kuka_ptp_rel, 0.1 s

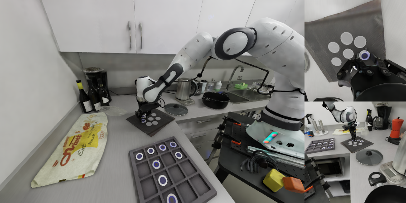R joints 14 59 1 -81 -3 140 40, 687 184 21, 0 0 -100, 40 92 -1, 50. Camera 299 654 498, 49 -74 -46, -83 -56 2

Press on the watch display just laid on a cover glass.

PTP_REL {A1 0.03, A2 -0.05, A3 -0.04, A4 0.18, A5 -0.03, A6 -0.29, A7 0.01}
GRIP(9.0)
